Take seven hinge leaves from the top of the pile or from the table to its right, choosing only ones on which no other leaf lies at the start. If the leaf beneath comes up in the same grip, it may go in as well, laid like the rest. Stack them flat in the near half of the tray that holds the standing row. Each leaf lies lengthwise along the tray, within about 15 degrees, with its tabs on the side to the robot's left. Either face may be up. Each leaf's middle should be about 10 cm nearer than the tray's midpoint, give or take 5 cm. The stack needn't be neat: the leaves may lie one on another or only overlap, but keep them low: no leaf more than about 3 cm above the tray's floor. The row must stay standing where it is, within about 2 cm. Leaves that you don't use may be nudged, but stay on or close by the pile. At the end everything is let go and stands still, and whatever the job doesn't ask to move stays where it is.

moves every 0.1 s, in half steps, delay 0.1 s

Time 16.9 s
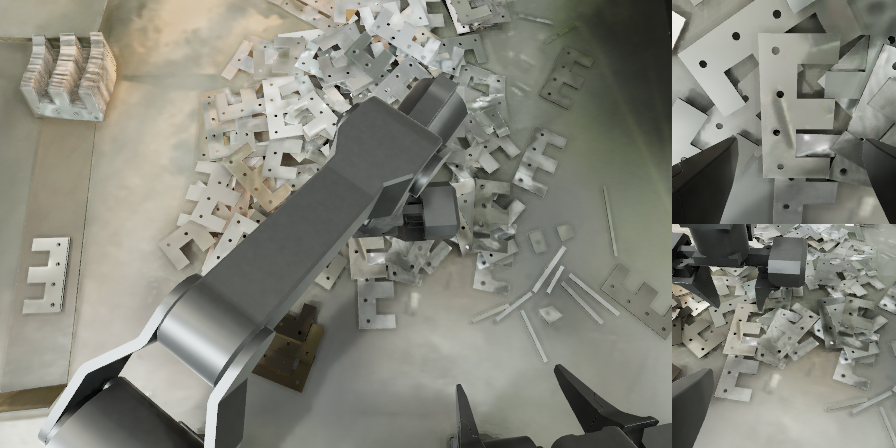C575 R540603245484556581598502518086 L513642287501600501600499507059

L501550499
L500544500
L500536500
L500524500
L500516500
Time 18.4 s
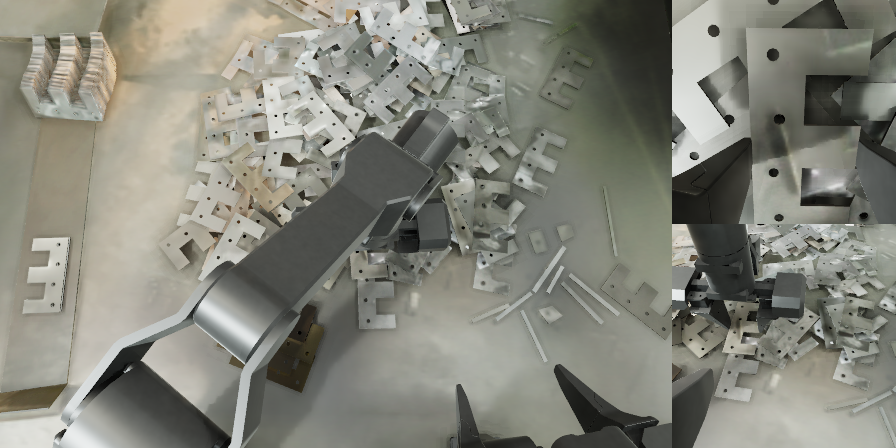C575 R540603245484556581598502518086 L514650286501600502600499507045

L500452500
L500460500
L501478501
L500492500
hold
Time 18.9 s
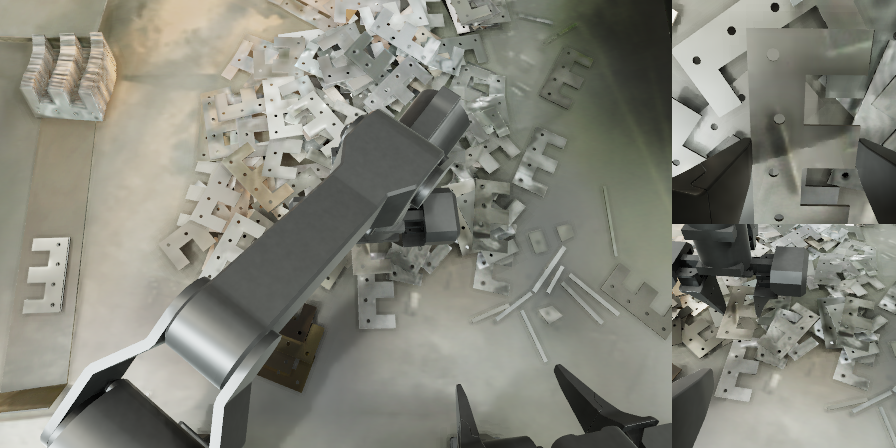C575 R540603245484556581598502518086 L513642286500600501600500507045

hold
L490488508500492500500
L481478515500482500500
L449474532500456500500
L424476542499436499500
L402480545499420499500
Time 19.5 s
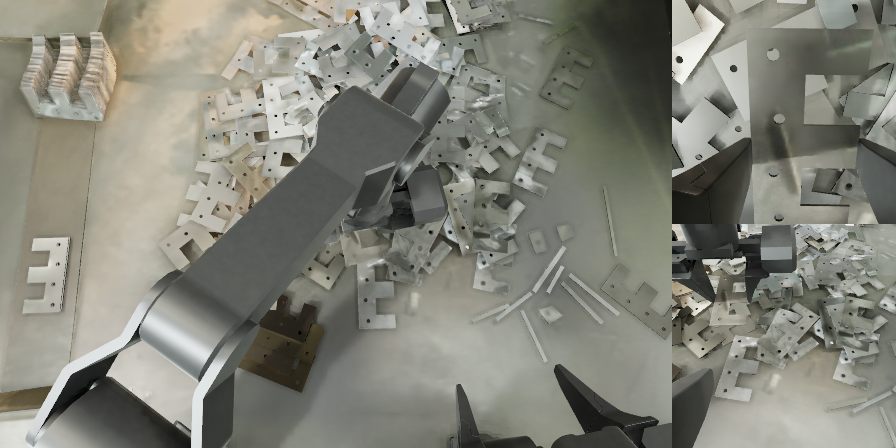C575 R540603245484556581598502518086 L505638292500600501594500534045

L394484542499416499500
L388490536500414500500
L388494530500414500500
L388496519500414500500
L385498514500414497500
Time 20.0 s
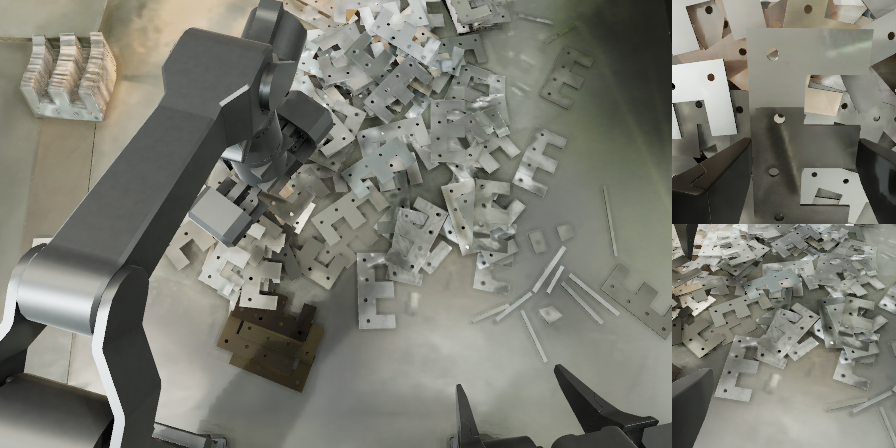C575 R540603245484556581598502518086 L477635300500600500547500588045

L383500504500414497500
L384502497499414499500
L388506489500414500500
L389506482500412500500
L390510472499414499500
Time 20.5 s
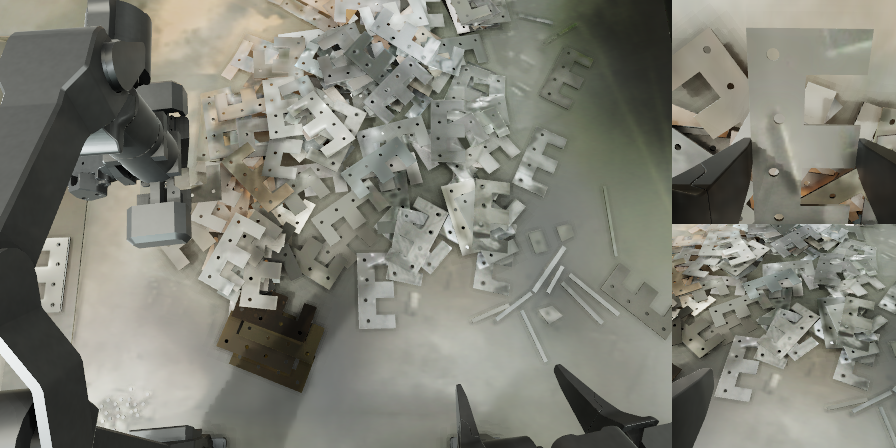C575 R540603245484556581598502518086 L449636299500600500473500596045

L390510467499414499500
L392514458499414499500
L395516452500412500500
L403522446500414500500
L407524442500416500500
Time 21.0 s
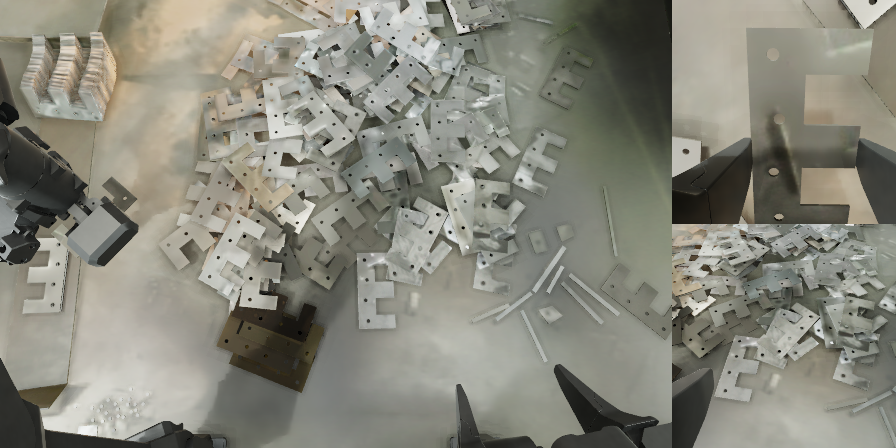C575 R540603245484556581598502518086 L422640289501600499414501551045

L421528441499424499500
L432532444499432499500
L453536454499448499500
L464538462500460500500
L483532477500478500500
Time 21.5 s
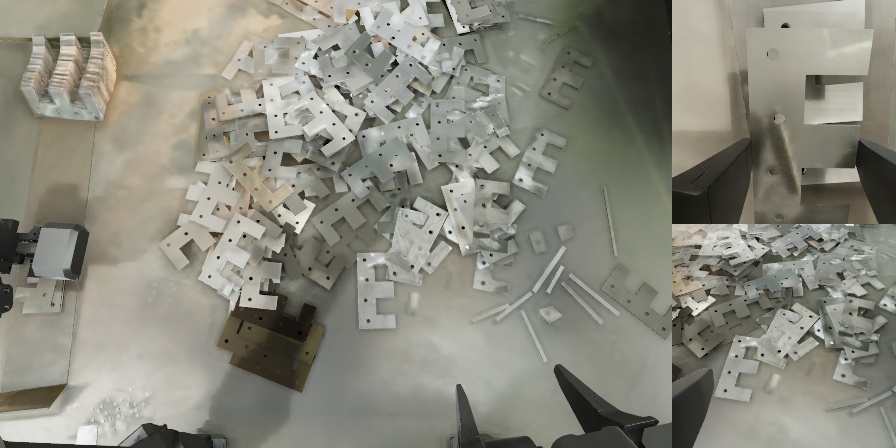C575 R540603245484556581598502518086 L407647277501600499400501500045

L494528486500490500500
L498514496500498500516
L500506500500498500516
L500500500500498500510
hold
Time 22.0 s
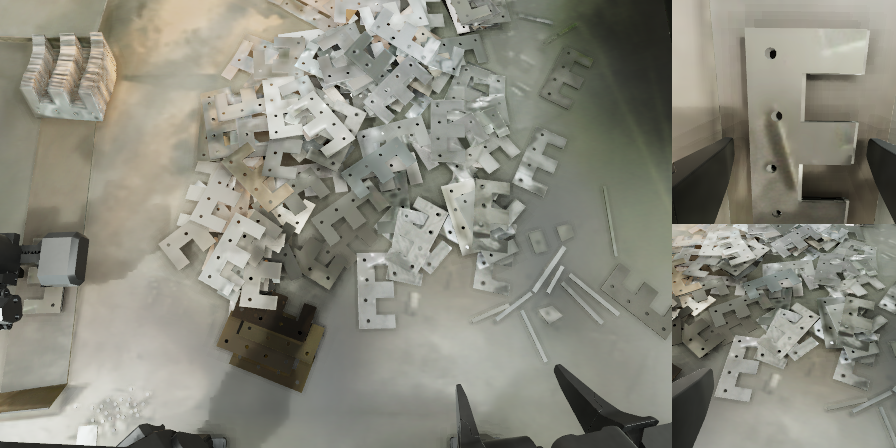C575 R540603245484556581598502518086 L406651275501600499400501495059

hold
hold
L502484507500502500500
L503468514
L521448549500512500500
L539438576501522499500
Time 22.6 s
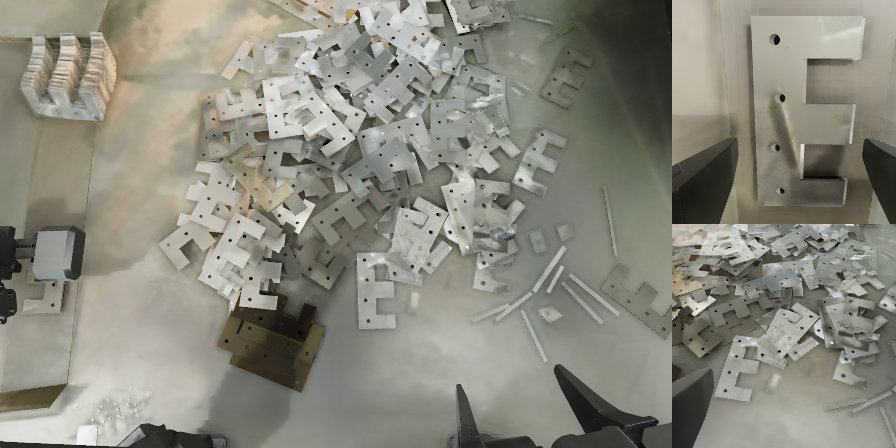C575 R540603245484556581598502518086 L407645279501600499400501498059

L567442599501530499500
L584454604501532499500
L602464602501534499500
L609470594501534499500
L618478584500532500500
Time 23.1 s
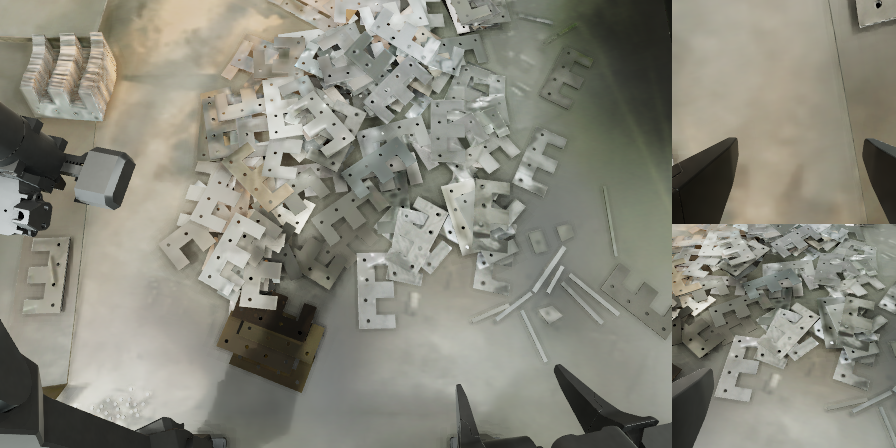C575 R540603245484556581598502518086 L429634303503600499404503527059

L627484575500532500500
L634490563501532499500
L638492553500532497500
L640496539499530499500
L644498532501530499500
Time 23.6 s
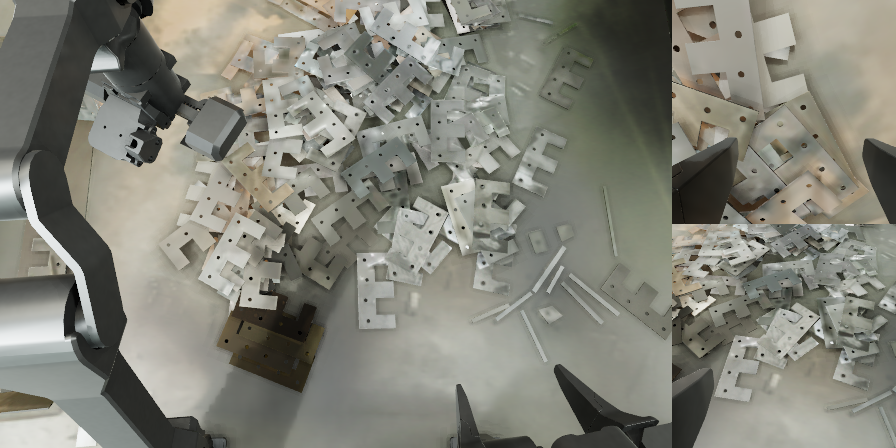C575 R540603245484556581598502518086 L463632319503600498415504552059

L645504516500530500500
L646506509500530500500
L647508496499530499500
L647512485499530499500
L632516477497526500500
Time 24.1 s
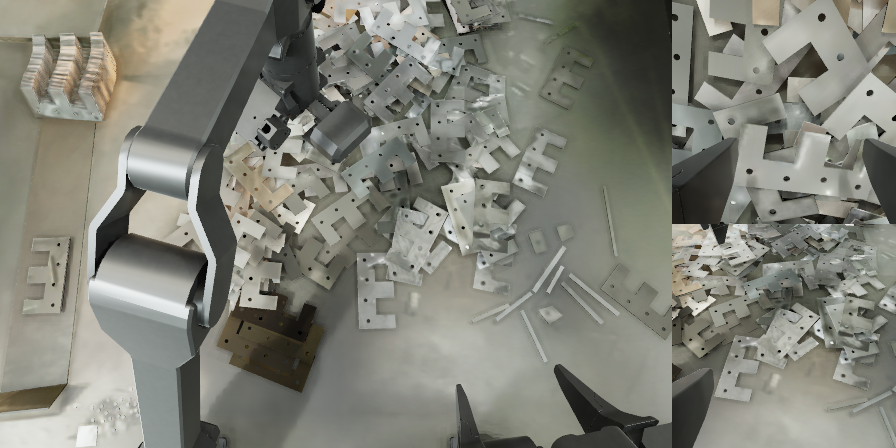C575 R540603245484556581598502518086 L499634319503600496431505573059

L622520473497524500500
L583520478497516500500
L553522483499512501500
L518512495
L507504498
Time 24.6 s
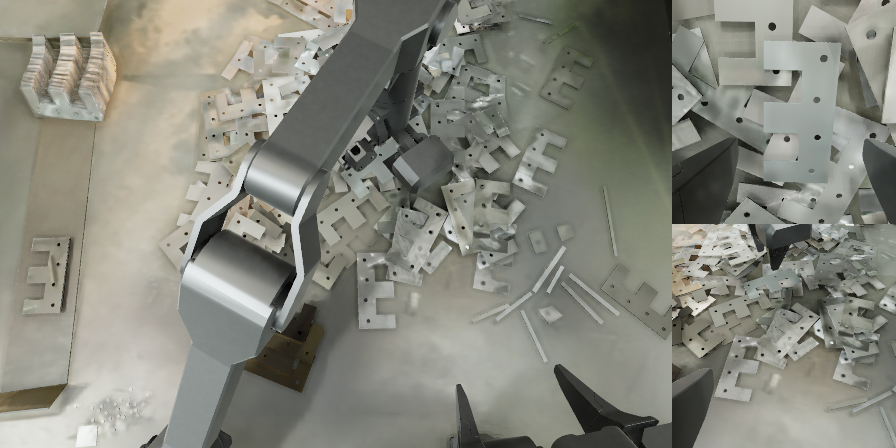C575 R540603245484556581598502518086 L518639314502600494442506581059

hold
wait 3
L500516503501500499500
L500530506504500496500
L500544506504500496500
L500548503504502496500
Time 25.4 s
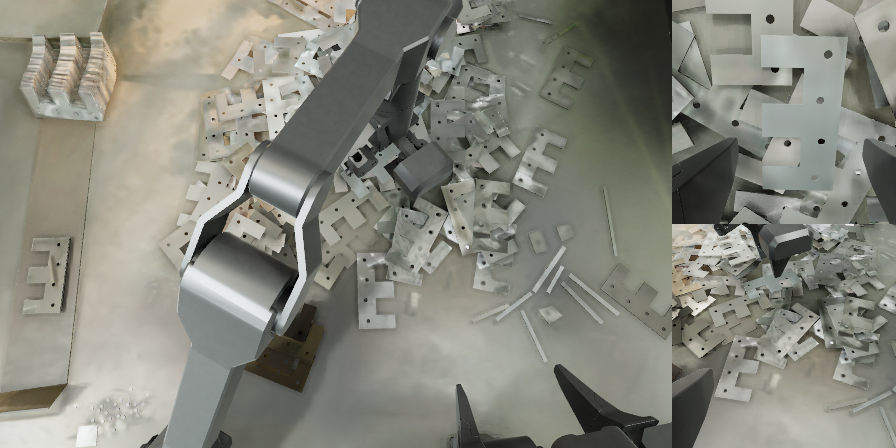C575 R540603245484556581598502518086 L518644315504600496441506581059

L501542501
L503534500
L501522501
L500516500
L500508500500500500490
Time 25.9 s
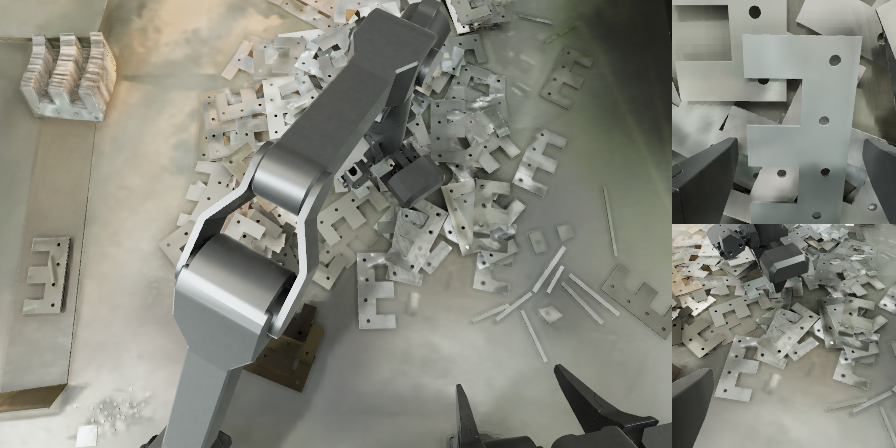C575 R540603245484556581598502518086 L518651315505600497442505581059

L499502499500500500490
L500502500500500500487
L500500500500500500490
L500500500500500500491
L500500500500500500493
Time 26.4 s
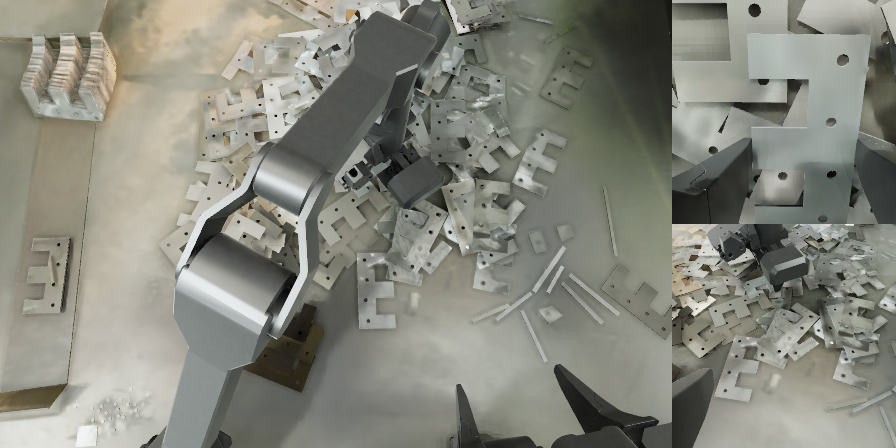C575 R540603245484556581598502518086 L518652315505600497442505582045

L500494500500500500494
L500486500500500500494
L500466500500500500504
L497452500
L499452501
L500460500
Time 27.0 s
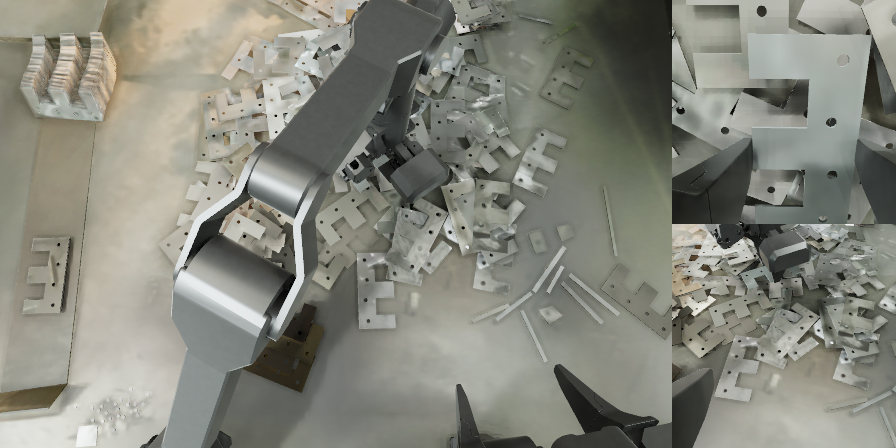C575 R540603245484556581598502518086 L518644315505600497442505581045

L500478500
L500492500
hold
hold
hold
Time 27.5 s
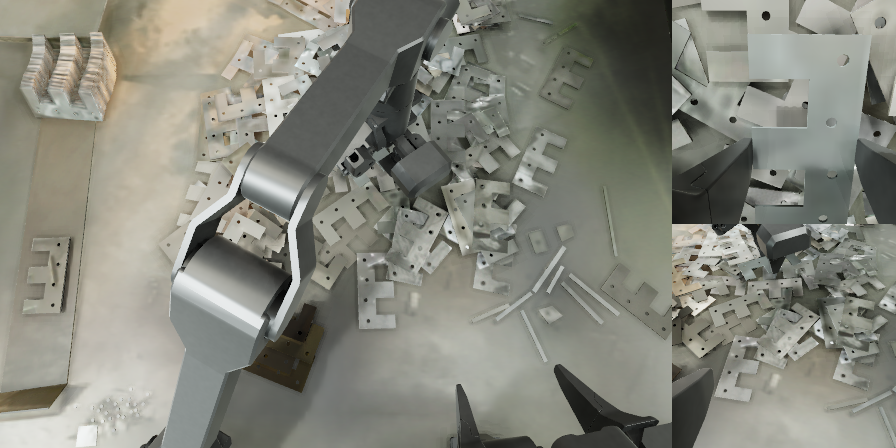C575 R540603245484556581598502518086 L518641315505600497442505581045

L486488506500506500500
L469478513500512500500
L427472523503532500500
L392474526504546501500
L367478524506556503500
L359482518504560501500
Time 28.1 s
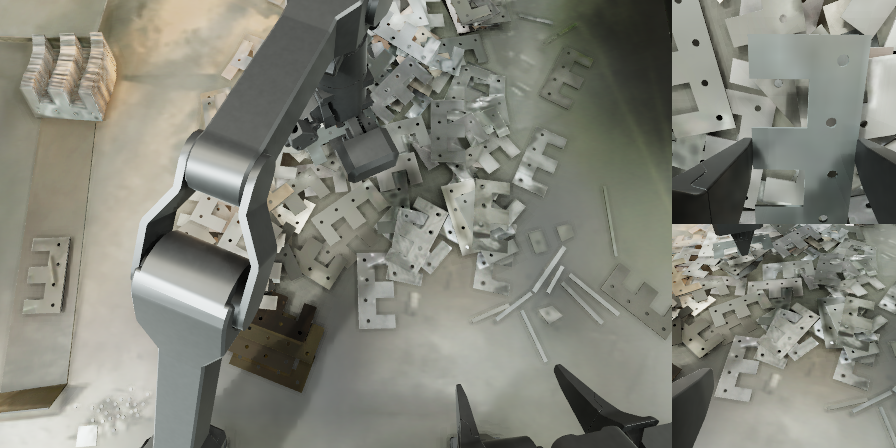C575 R540603245484556581598502518086 L499636320505600498468504595045

L357488505503562503500
L357490499503564503500
L356494485503564503500
L359498477503564503500
L360502464503566503500
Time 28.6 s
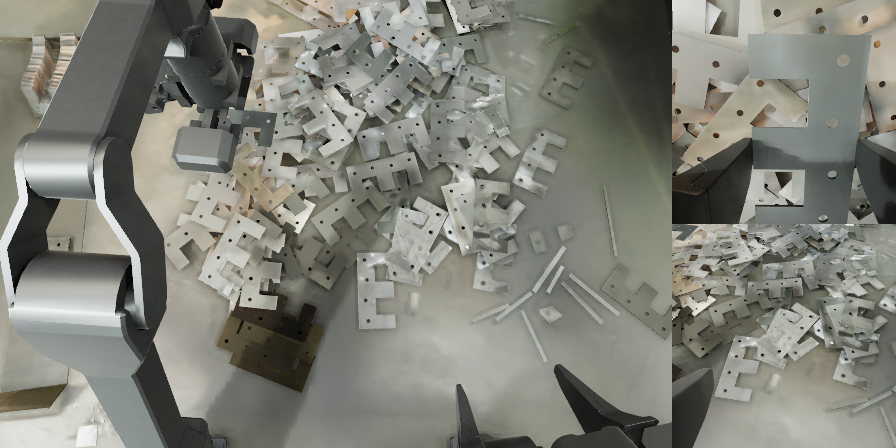C575 R540603245484556581598502518086 L463633319504600498523501597045

L365504455503566503500
L372506445501566501500
L374508436500568503500
L380514423500568503500
L386518417500570503500
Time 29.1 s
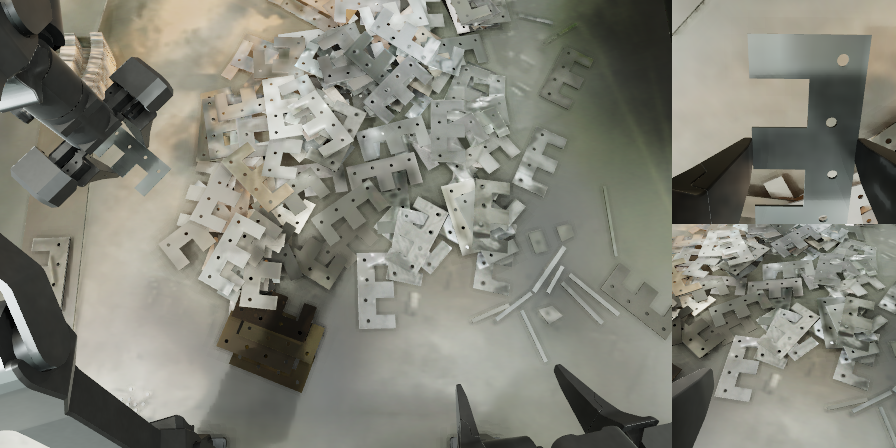C575 R540603245484556581598502518086 L431635305503600499572498569045

L397524408499570501500
L405528402499568501500
L425536404499562501500
L438538411500558500500
L459542430500544500500
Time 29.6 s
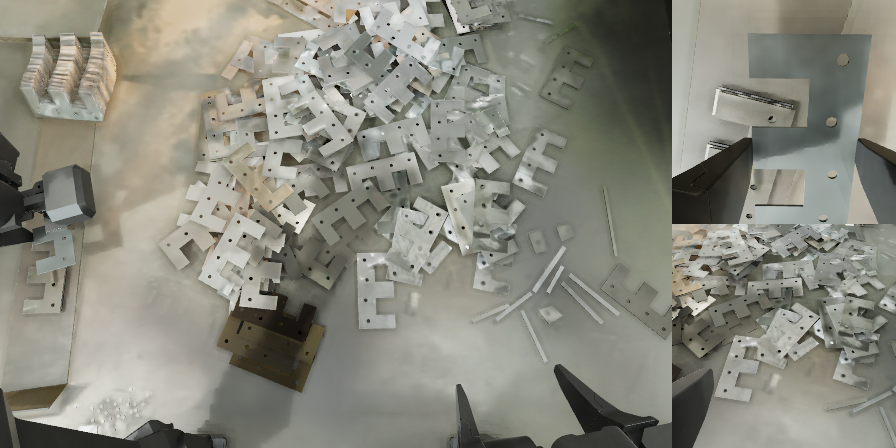C575 R540603245484556581598502518086 L409643282503600498598498520045

L472542445500534500500
L487536469500518500500
L495528482500508500500
L500514494500502500516
L500506497500500500516
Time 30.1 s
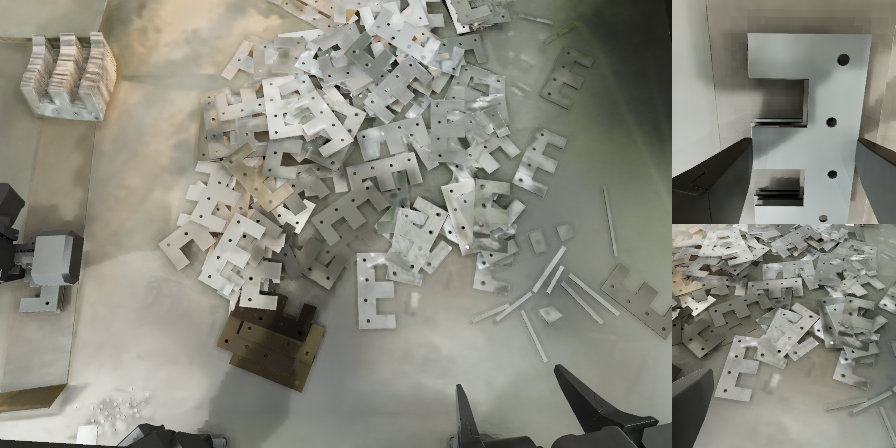C575 R540603245484556581598502518086 L405650274502600498600498504049

L500500500500500500510
hold
hold
hold
L502484507
L506468514
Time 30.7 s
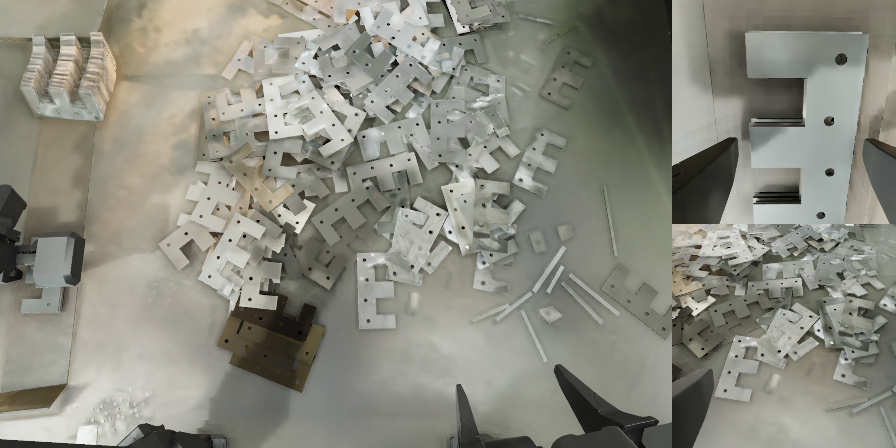C575 R540603245484556581598502518086 L405650275502600499600498504059

L530454547500508503500
L553446570500512503500
L580450590500514503500
L596460593500514503500
L613472587500516503500
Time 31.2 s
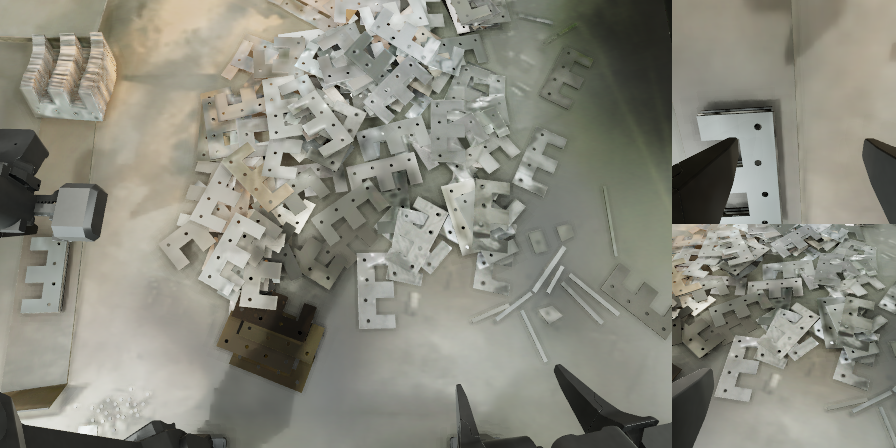C575 R540603245484556581598502518086 L420638292501600498600499495059

L620476580500518503500
L626482567500516503500
L633484559501516501500
L638490545501516501500
L640492536503516503500
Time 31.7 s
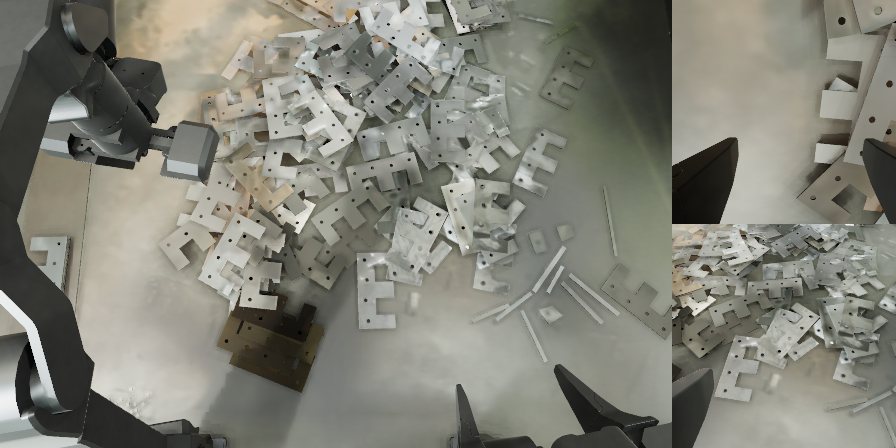C575 R540603245484556581598502518086 L452634308498600498598502480059

L644496523503516503500
L645496513501514501500
L644498499501514501500
L644500491503514500500
L643504477504516501500
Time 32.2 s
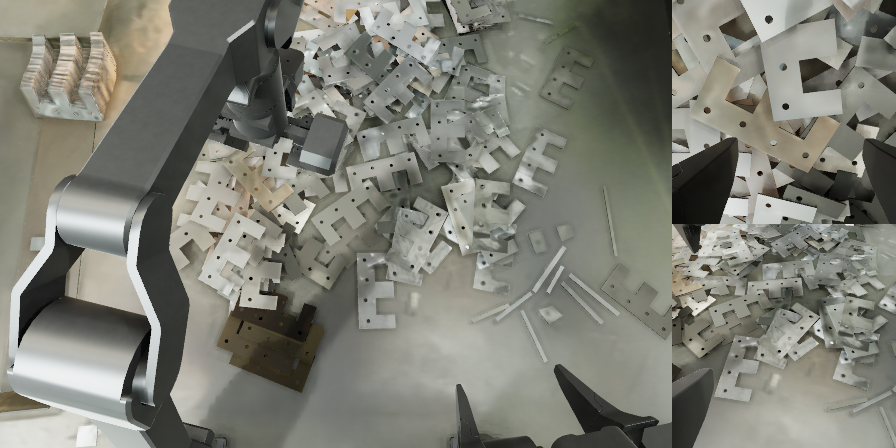C575 R540603245484556581598502518086 L489634310496600500594504467059

L644504469504516501500
L640508457503514500500
L635510450503514500500
L619516444503512500500
L608518441503512500500
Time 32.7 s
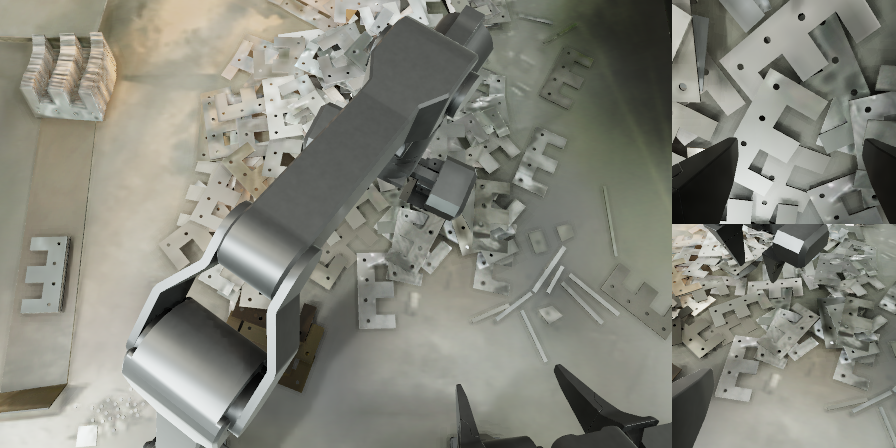C575 R540603245484556581598502518086 L523636298496600504589506455059

L570520456500508500500
L543522471
L517512491
L507506495
hold
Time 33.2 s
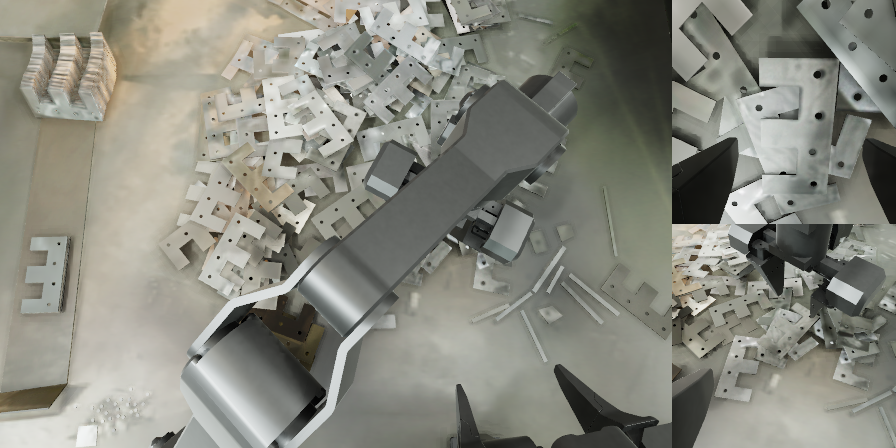C575 R540603245484556581598502518086 L533640292496600504588506452059

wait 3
L509498502501514499500
L516494506500526497500
L539492511500554494500
L554492515500576492500
L569492514504596490500
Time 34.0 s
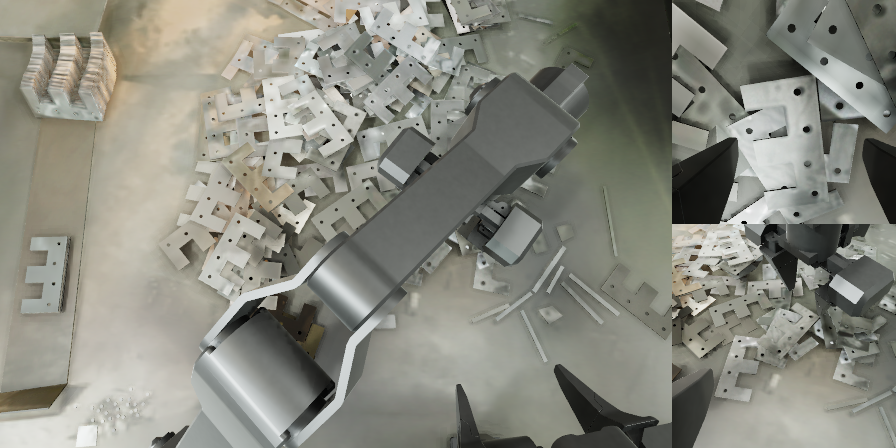C575 R540603245484556581598502518086 L540639294501600505568503426059

L571492514505602488500
L567496513507596490500
L561500510508590491500
L543504507507564493500
L527508503504540496500
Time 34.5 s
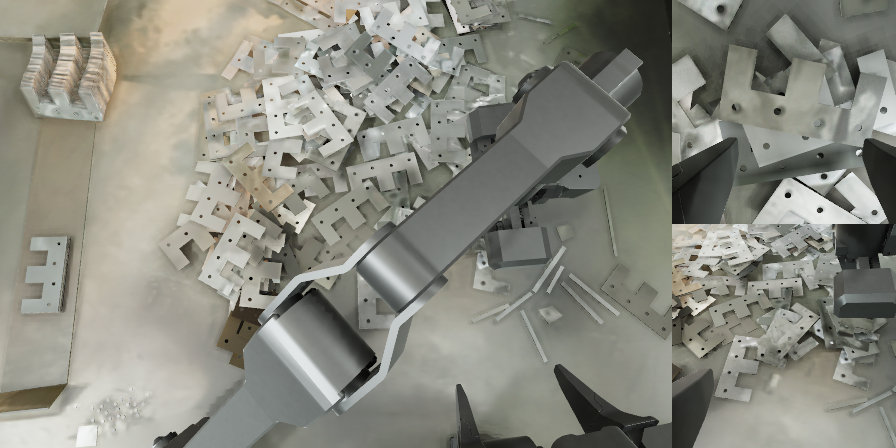C575 R540603245484556581598502518086 L555639296513599503496504400059

L513506501503518497500
L504502501501506499500
hold
hold
hold
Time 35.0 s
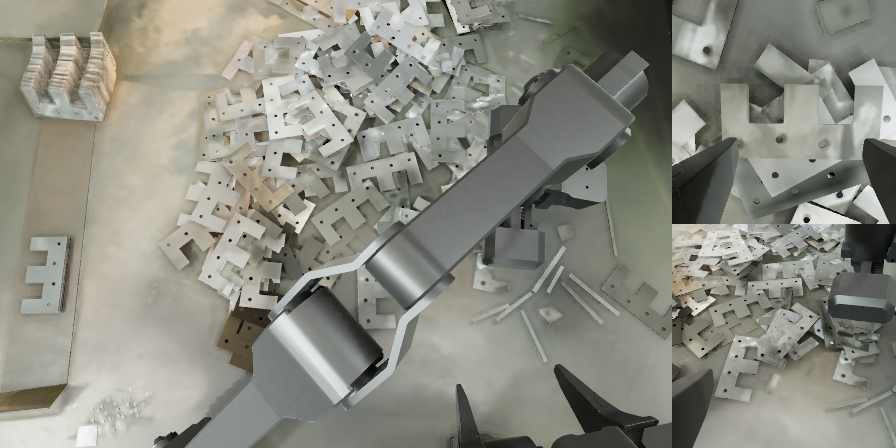C575 R540603245484556581598502518086 L556640296515599503489504401059

hold
L505504513500500497467
L514506523500502492467
L520516534498502485481
L523522540498502482500
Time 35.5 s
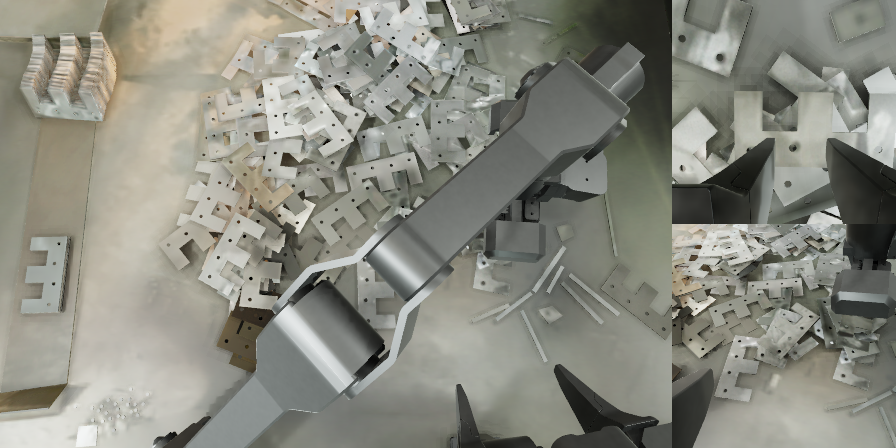C575 R540603245484556581598502518086 L559641300520598502489504401023

L520530534498502482500
L514530526496502483500
L509530514498502490500
L505526507
L500520503
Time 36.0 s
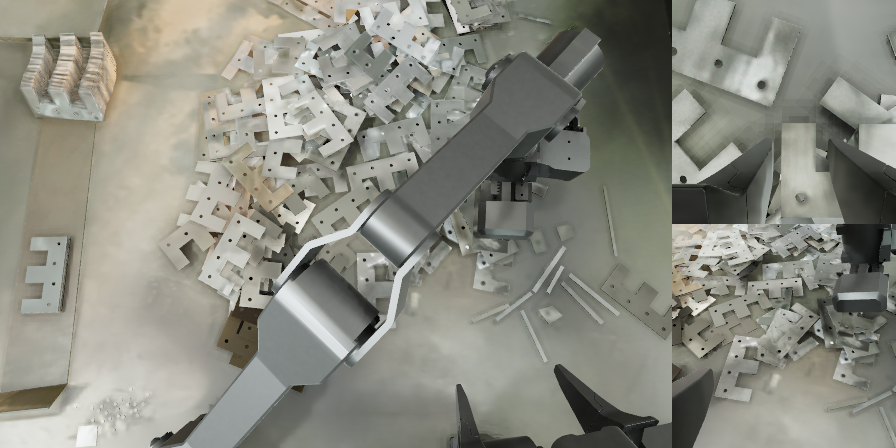C575 R540603245484556581598502518086 L562648306531595500488504401025

L499512501
L499508501500500500493
L500504500500500500493
L500502500500500500487
L500500500500500500491
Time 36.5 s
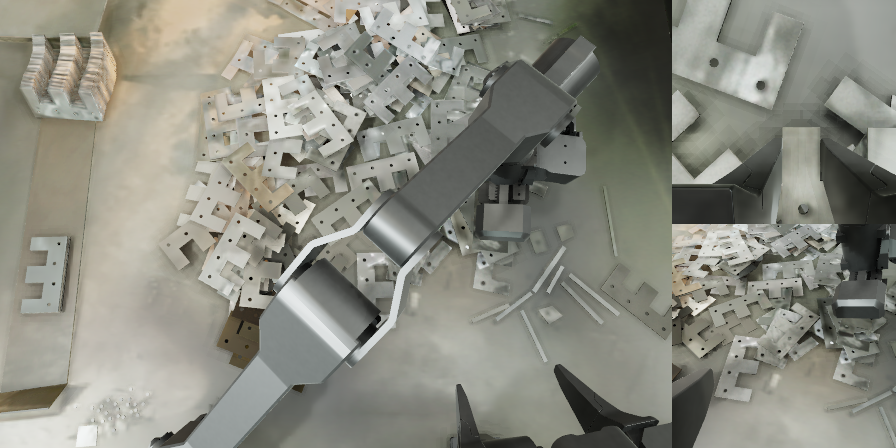C575 R540603245484556581598502518086 L562650306531595500488504401016

L499500501500500500493
L500500500500500500495
L499494499500500500495
L501486499503500497495
L501466499505500494490
L501450499508500491490
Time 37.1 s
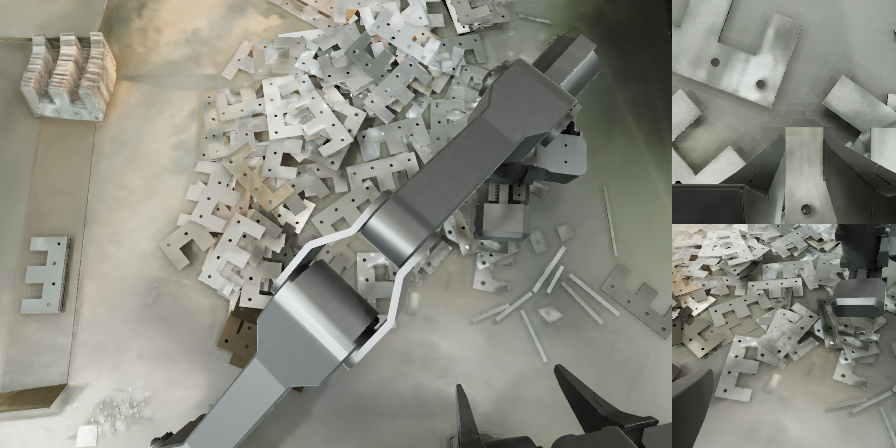C575 R540603245484556581598502518086 L562647306533595502488506401014

L500452500507500493504
L500460500
L500480500
L500490500
hold
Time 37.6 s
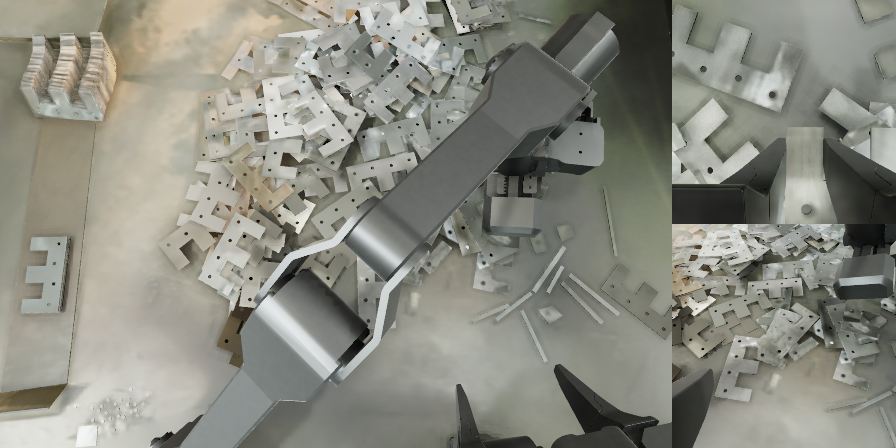C575 R540603245484556581598502518086 L562639306536593504488509401014

hold
L484492512500492500500
L468484523500484500500
L430478547499464501500
L401476561496450502500
L376480565494440503500
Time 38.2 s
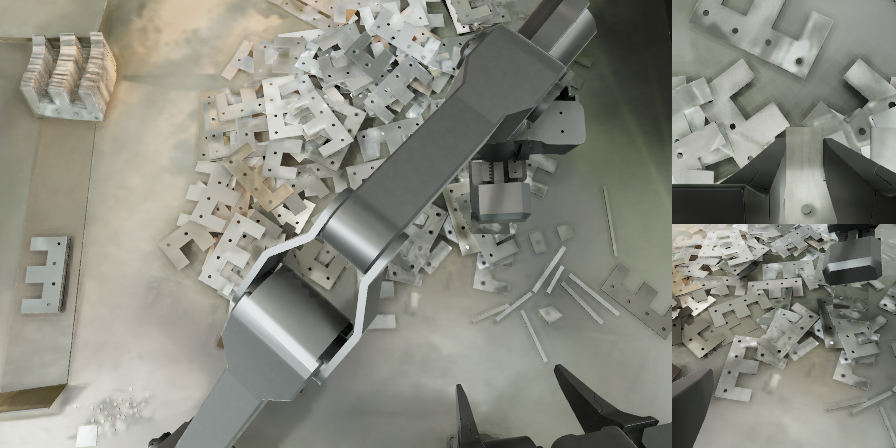C575 R540603245484556581598502518086 L550636314533594510509507401014

L367482563494438503500
L364486551493436502500
L360488546493436502500
L357492535494434503500
L355492528496434502500
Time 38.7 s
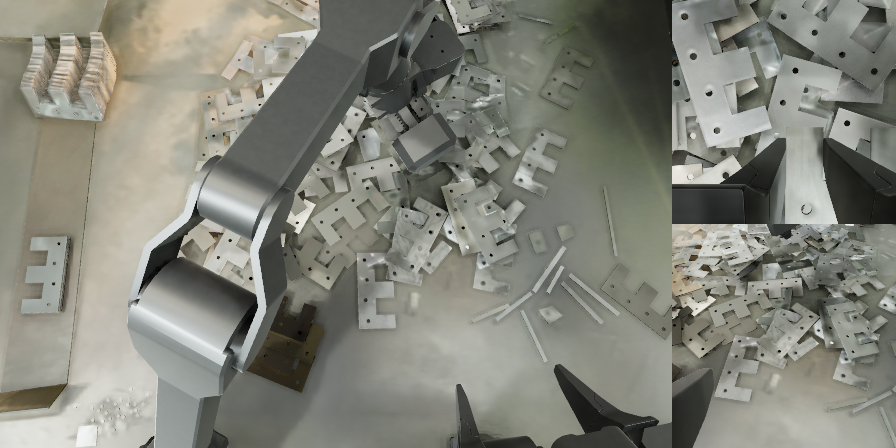C575 R540603245484556581598502518086 L516632327522595521560504420014

L355494514496434499500
L356494506496434499500
L354496497496432502500
L354496488499430501500
L356500474497430500500
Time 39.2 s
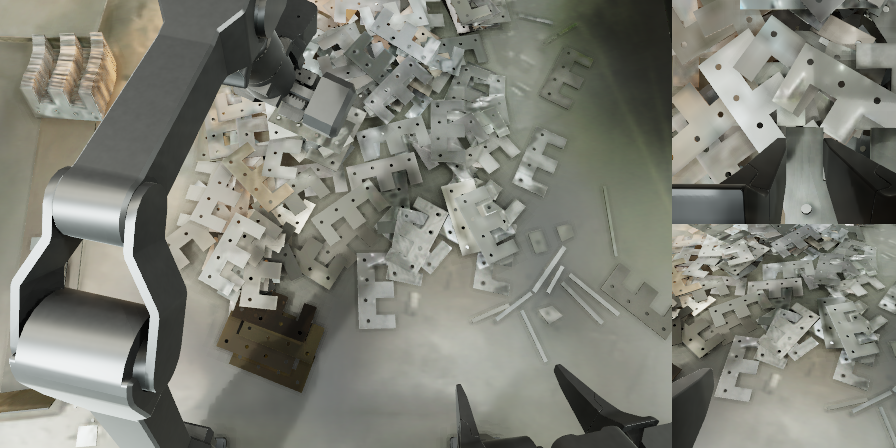C575 R540603245484556581598502518086 L480631328506596526594503467014

L360502467497430500500
L361504457499430501500
L366506448500430500500
L373508438500428500500
L375510429501426501500
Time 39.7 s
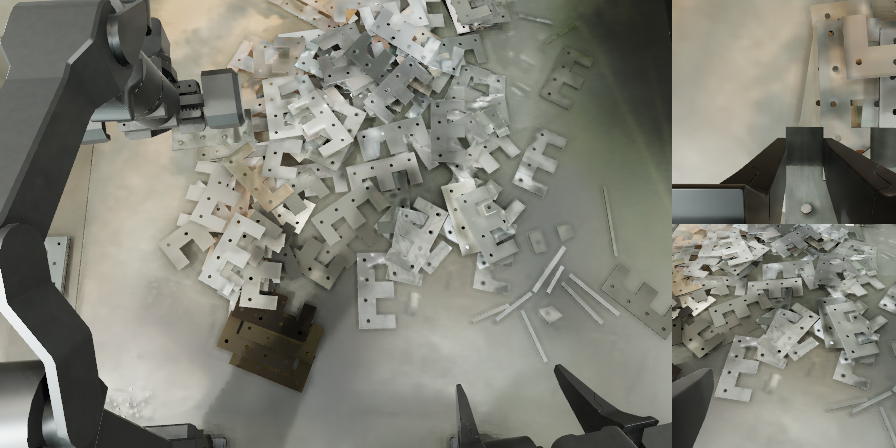C575 R540603245484556581598502518086 L445631317490597524596503528014

L380514418501426501500
L387514413503426503500
L398518404503426503500
L405522397503426503500
L417528389504426501500
